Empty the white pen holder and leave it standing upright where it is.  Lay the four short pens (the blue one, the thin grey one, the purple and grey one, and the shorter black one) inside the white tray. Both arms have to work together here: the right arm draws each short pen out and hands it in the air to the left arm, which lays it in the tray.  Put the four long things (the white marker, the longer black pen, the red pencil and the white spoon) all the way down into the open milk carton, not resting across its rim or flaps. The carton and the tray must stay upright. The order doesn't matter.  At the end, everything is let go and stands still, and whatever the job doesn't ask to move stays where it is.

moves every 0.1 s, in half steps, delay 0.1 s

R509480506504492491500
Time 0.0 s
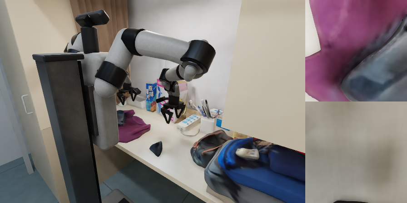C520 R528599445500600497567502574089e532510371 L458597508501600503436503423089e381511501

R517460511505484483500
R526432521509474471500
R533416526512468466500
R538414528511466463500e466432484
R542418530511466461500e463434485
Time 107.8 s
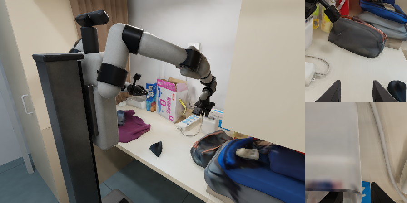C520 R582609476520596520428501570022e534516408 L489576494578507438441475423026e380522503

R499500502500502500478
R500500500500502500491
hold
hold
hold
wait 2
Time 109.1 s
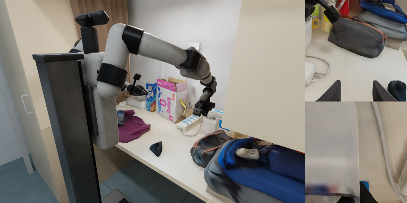C520 R583609476520596520427501568003e534517408 L489576494578507438441475423026e380522503

R481500516501480503498
R483502510501486503498
R489500506499492502520
R492500503499496502520
R494500504499496502516
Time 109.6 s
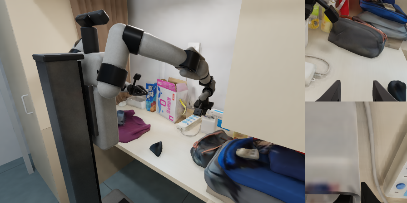C520 R580609478518596523419501558006e534517410 L489576494578507438441475423026e380522503

hold
R497498503
hold
hold
hold
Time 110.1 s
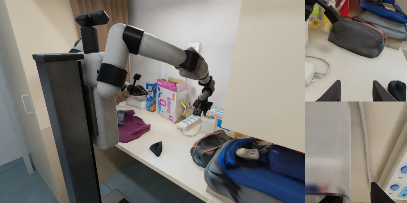C520 R579609479516596523417500556022e534517410 L489576494578507438441475423026e380522503

hold
hold
hold
R495476496
R492454493
R492432493501518498500
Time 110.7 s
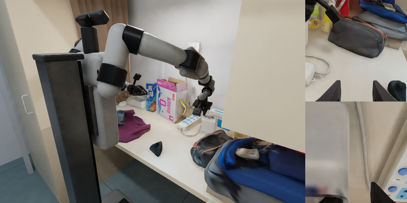C520 R578608478515596523417500556022e533516409 L489576494578507438441475423026e380522503

R494422493502534496500
R486430492500548496500
R487438495500558496500
R483440493499560497500
R483440493499558497500
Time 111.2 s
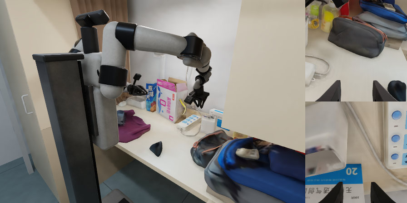C520 R573592478523596516443500582022e533504400 L489576494578507438441475423026e380522503

R485444494498554499500
R483450493500550500500
R489466491498534499500
R493480491498520499500
R497492490497512501500
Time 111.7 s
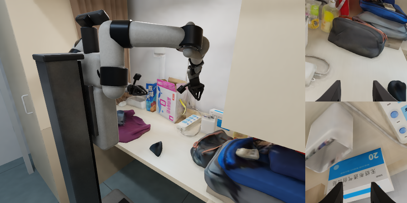C520 R569580478528596507479499598022e531497396 L489576494578507438441475423026e380522503

R495500491
R499500493
R499500493
R499500493
R499500493
R500500496
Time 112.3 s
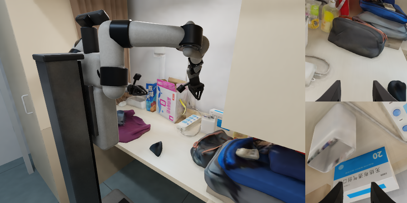C520 R569580477528596505482500598022e531497395 L489576494578507438441475423026e380522503

hold
hold
hold
hold
hold
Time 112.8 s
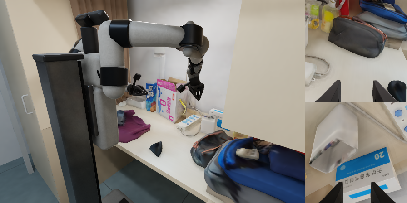C520 R569580477528596505483500599022e531497395 L489576494578507438441475423026e380522503

hold
hold
hold
hold
hold
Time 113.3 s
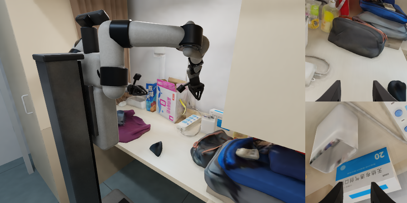C520 R569580477528596505483500599022e531497395 L489576494578507438441475423026e380522503

hold
hold
hold
hold
hold
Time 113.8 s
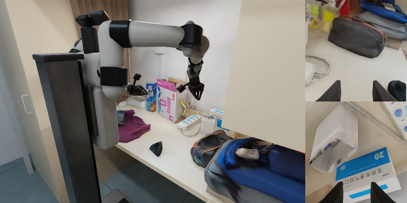C520 R569580477528596505483500599022e531497395 L489576494578507438441475423026e380522503

done
